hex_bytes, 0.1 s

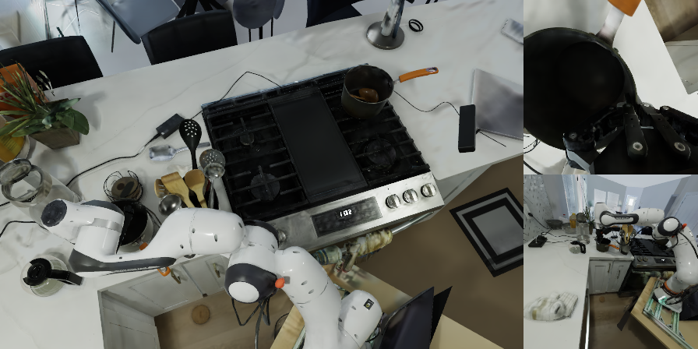R -490 1142 342, 1 100 7, -25 7 -97, 3. Camera 1236, 0 89 46, 100 0 0

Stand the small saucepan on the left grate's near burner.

800800800800800800FF3
